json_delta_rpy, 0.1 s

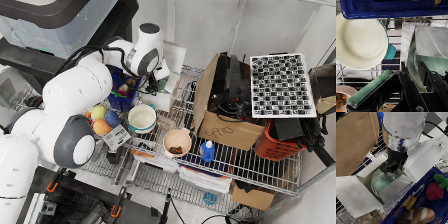R 791 -58 126, 0 0 -100, 100 8 0, 23. Camera 158 -366 1038, 51 20 -84, 37 -93 1

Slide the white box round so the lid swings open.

{"arm": {"grip": 0.24}}
